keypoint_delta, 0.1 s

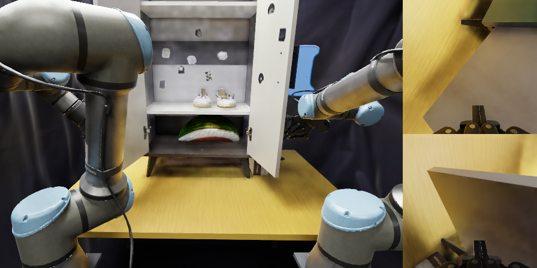R 315 267 848, -64 72 27, -72 -68 11, 0. L -359 266 851, 62 74 25, 60 -66 45, 0. Camera 532, 0 28 96, 100 -1 0

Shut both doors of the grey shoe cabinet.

R500500500503503500497497501 L502503511503497497509492502
